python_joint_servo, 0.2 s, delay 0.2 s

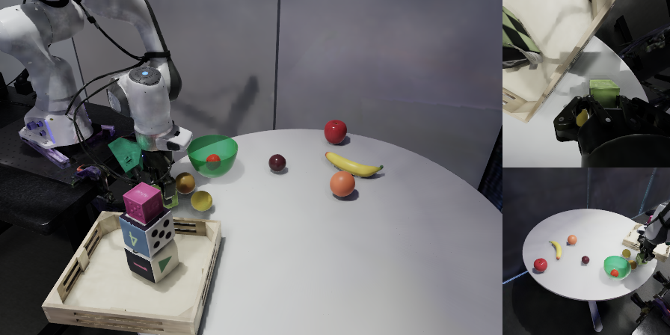R joints -9 22 -3 -149 13 170 -79, 406 -103 40, -2 1 -100, -82 57 3, 48. Camera 954 -795 721, -32 76 -57, 92 39 0
arm.servo_j([-0.166, 0.388, -0.045, -2.592, 0.232, 2.958, -1.378])
arm.gripper.move(0.048)

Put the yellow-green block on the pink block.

arm.servo_j([-0.106, -0.003, -0.185, -2.581, 0.028, 2.583, -1.166])
arm.gripper.move(0.007)
